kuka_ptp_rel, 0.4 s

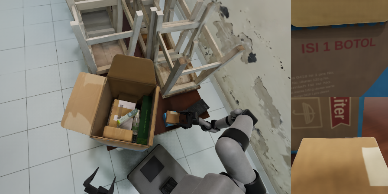R joints -18 68 -90 -70 55 -81 -11, 315 -297 113, 79 61 -13, 61 -79 -1, 75. L joints 41 37 38 -127 49 0 -84, 372 226 266, 35 -93 10, -93 -36 0, 89. Torso joints 699. Base. Camera 346 98 1068, 22 -33 -92, -69 -72 9

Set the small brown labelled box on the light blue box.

R: PTP_REL {A1 0.02, A2 -0.09, A3 0.27, A4 0.20, A5 0.01, A6 -0.50, A7 -0.13}
R: GRIP(64.1)
